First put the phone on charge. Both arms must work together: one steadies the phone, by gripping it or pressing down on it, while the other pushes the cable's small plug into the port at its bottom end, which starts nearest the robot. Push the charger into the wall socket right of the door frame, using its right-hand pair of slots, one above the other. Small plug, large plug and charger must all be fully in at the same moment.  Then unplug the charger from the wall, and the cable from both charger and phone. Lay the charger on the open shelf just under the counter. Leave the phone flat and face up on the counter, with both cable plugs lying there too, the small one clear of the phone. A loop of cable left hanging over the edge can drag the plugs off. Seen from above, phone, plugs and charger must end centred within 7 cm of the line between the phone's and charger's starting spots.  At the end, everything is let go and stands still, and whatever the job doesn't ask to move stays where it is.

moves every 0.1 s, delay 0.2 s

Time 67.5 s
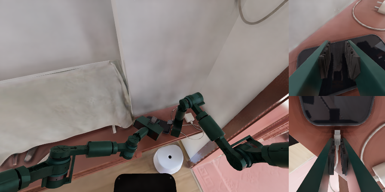C553 R548708338504600502534497594010e584634280 L520703353542564564582503443023e427627281 E500552

R496500501
R496500502 L500501498
R496500502502500501491 L501501498
R495500501503500500491 L500502498
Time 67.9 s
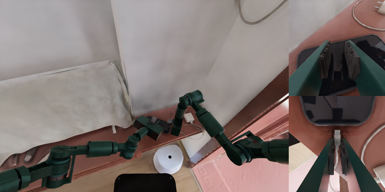C553 R548708339503600498533500594010e585633282 L519703353542564565582503443023e427627281 E500552

R494500501 L500502499
R494500502 L501502499
R494500502 L500502498
R496500501 L501507496497499498500
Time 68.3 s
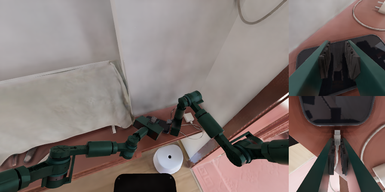C553 R545708340502600502533498594010e584633282 L519702353542563565582504443023e427627281 E500552

R498500501 L501502499
R498500500 L501502498
hold
Re504500503
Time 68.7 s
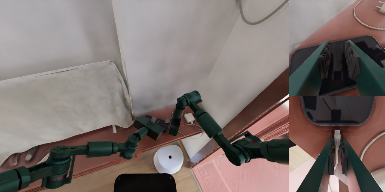C553 R545708340503600501533498594010e583632282 L519703353542564565583502444023e427627281 E500552

Re504500503 L500501498
L500501498
L500502499
L501502499
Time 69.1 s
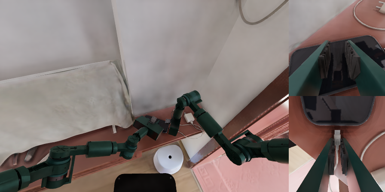C553 R545708340503600501533498594010e584632283 L519703353542564565583502444023e427627281 E500552

L501501498
L501501498
L500502499
L500502499
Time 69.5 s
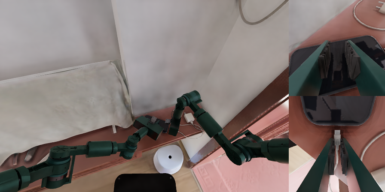C553 R545708340503600501533498594010e584632283 L519703353542564565583502444023e427627281 E500552

L500502499
L500502499
L501501498
R499500501 L501501498
R499500500502500500491 L500502498
R500500500503500499491 L500502499
R499500500503501499491 L500502499
R499499500504501499491 L500502498
R499500499505501498491 L500502499
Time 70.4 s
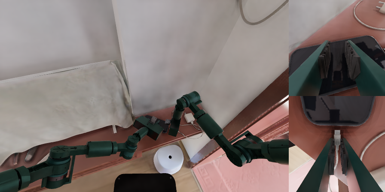C553 R545708340504600505533494594010e584633281 L519703353542564565582502443023e427627281 E500552

R499500500505501498491 L501502499e500497506
R499500500504501499491 L501502498e499497507
L500502499
R500500500502500499491 L500502499
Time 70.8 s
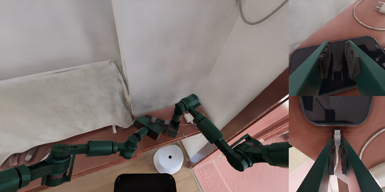C553 R544708340506599512534487593010e584634278 L519703353542563565583502444023e427626282 E500552

L500502498
Re504500504 L500502498
Re504500505 L500502499
L500502499
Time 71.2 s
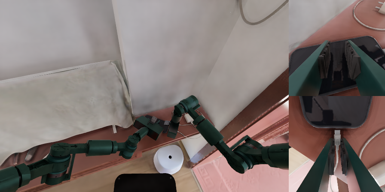C553 R544708339507599513535485593010e585635277 L520703353543563565582502443023e427626283 E500552

L500502498
L500503498
L500502499
L500502498
L500502498
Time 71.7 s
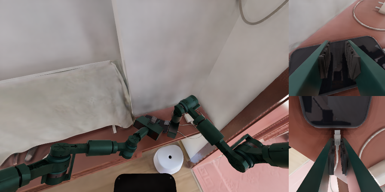C553 R544708340507599513534485593010e585635278 L520703353543563565582502443023e427626283 E500552

L500502499
L500502499
L500502498
L499502499
R499500499 L500502499
L500502498
R500500500500501500491 L500502498
R499500500 L500503499
R498500500500502500491 L500502499
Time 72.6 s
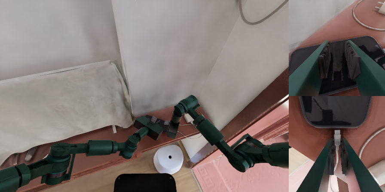C553 R544708339507599513534485593010e585635278 L520703353543563564582502443023e427626283 E500552

R498500500 L500502498 B501500495
R498500500 L499502498
R498500500 L500502499
R498500500 L499503499 B501500495
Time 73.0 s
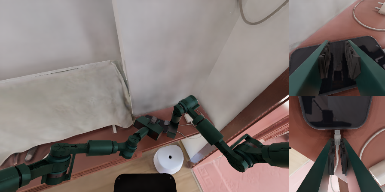C553 R544708339508599513536485592010e585634278 L520703353543563564582502443023e427626283 E500552

R498500500e503499505 L499502498 B501500494
R498500501501501500491e503499504 L499502499
R498500501 L499502499
R498500500501501500491 L500502499
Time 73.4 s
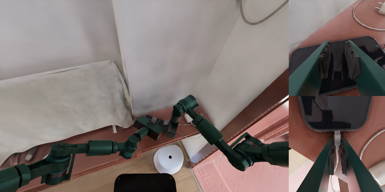C553 R543708339508599514536484592010e585634279 L520703353543563564583502444023e427626283 E500552

L500502499
R499501501 L500502498
R498500501499501500491 L500503498
R499500501498501501491 L500502499
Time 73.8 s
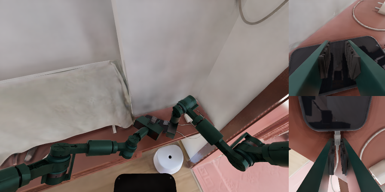C553 R543708340508599514536484592010e585634279 L520703353543563565582502443023e427626283 E500552

R499500501497500501491 L500502499
L500502498
R498500500 L500502498
R498500500501500500491 L499503499
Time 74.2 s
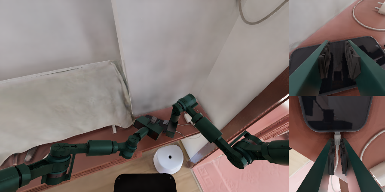C553 R543708340508599511536487592010e585633281 L520703353543563565583502444023e427626283 E500552

Re505501502 L500502499
R500501500501500500491e505500503 L499502499
L499502498
L500502498
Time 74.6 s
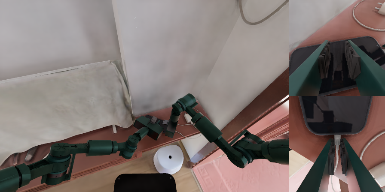C553 R542708340507599512537486592010e585633281 L520703353543563564583501444023e427626283 E500552

L499503499
L499502499
L500502498
L499503499
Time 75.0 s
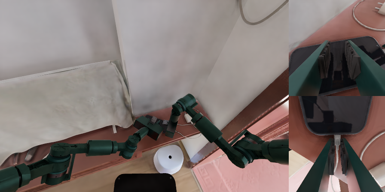C553 R542708340507599512537486592010e585633281 L520703353543563564583501444023e427626283 E500552

L499502499
L500502498
L500502499
L499502499
L500503498
L500503499
L500502499
